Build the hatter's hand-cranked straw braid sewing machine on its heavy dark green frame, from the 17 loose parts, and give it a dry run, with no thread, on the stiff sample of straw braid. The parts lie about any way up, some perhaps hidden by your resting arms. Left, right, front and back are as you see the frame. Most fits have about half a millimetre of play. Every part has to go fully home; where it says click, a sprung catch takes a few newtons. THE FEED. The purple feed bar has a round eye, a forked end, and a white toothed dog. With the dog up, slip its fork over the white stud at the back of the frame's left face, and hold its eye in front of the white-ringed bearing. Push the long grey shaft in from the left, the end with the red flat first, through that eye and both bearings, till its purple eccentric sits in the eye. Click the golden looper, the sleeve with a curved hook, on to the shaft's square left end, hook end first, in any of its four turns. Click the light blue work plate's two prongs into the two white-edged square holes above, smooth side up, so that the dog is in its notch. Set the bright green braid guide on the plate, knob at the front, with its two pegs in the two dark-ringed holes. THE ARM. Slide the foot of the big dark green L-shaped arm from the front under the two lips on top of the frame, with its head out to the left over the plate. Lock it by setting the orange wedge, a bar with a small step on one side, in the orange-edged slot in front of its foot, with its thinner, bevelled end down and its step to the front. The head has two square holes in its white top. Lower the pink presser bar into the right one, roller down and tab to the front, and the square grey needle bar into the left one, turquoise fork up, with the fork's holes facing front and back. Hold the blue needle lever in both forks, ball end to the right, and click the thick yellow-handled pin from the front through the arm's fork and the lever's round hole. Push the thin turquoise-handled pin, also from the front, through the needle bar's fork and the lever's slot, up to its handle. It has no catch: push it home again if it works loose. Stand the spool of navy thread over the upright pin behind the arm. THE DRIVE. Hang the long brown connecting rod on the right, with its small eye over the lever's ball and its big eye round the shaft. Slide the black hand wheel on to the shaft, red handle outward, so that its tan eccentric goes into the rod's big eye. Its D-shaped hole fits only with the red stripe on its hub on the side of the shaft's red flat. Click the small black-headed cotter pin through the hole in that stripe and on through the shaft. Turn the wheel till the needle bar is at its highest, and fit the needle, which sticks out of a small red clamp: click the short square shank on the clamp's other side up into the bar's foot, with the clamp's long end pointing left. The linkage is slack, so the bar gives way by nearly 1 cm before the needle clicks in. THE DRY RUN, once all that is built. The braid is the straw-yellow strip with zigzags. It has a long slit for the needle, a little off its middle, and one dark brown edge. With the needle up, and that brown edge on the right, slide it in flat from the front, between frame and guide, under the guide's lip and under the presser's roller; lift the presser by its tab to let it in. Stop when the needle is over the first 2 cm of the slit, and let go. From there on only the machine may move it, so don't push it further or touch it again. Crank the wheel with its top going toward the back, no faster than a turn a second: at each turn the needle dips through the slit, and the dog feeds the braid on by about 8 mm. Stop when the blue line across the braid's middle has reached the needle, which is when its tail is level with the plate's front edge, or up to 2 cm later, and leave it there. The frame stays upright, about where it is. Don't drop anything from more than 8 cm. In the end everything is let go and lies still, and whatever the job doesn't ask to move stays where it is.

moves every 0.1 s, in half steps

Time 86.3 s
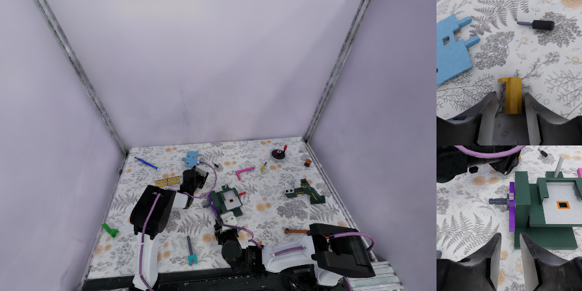C545 R498686332465513593593498536024 L475713405531534589588524459027

L500502498498502502466
L500500500500500502478
L498500500500500500483
L498500500500500500483
L498500500500500500483
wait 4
L498490500
L498482500
L498472500
L498460500
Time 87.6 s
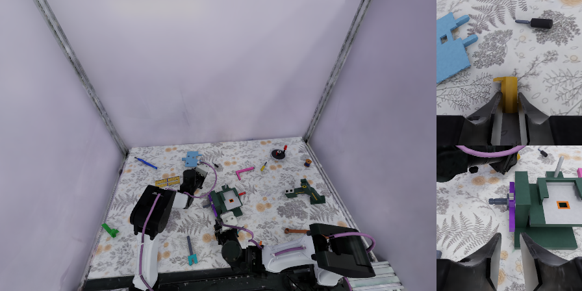C545 R498686332465513593593498536024 L475713405532536588588523459017

L490448495500504504490
L481436492497506508490
L458442454488528517490
L440448416477546526490
L429456379476562524490
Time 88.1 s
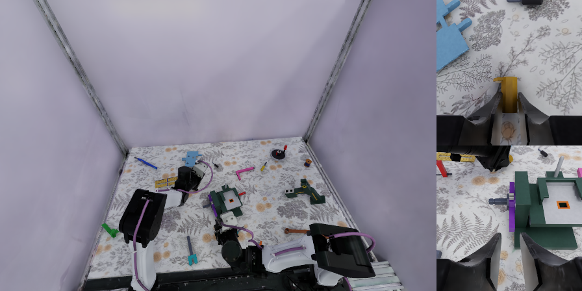C545 R498686332465513593593498536024 L469710396538550578581523446017

L438470349472570519490
L470486328473576505490
L493496317474578496490
L514486314480574482490
L523470317487570471490
